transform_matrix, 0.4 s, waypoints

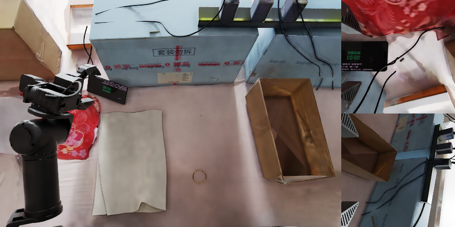R 266 -448 276, 75 31 -58, 38 -93 -1, 108. L 535 278 68, 49 -21 -84, 77 -34 54, 87. Camera 156 38 762, 36 -2 -93, -5 -100 0
right matrix: 0.541 0.377 0.751 0.266 0.214 -0.926 0.311 -0.448 0.813 -0.007 -0.582 0.276; gripper: 0.108
left matrix: 0.401 0.772 0.492 0.535 0.916 -0.339 -0.215 0.278 0.001 0.537 -0.843 0.068; gripper: 0.087

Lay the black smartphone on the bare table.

left matrix: 0.401 0.774 0.489 0.556 0.916 -0.340 -0.214 0.263 0.001 0.534 -0.845 0.021; gripper: 0.078
